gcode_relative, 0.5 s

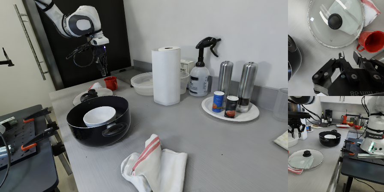R 548 158 158, 4 2 -100, 65 76 4, 33. Camera 250 -668 387, 51 74 -43, 79 -60 -9

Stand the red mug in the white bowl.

G91 G1 X19.1 Y34.9 Z-9.7 A-0.3 B0.4 C-0.8 S33.5
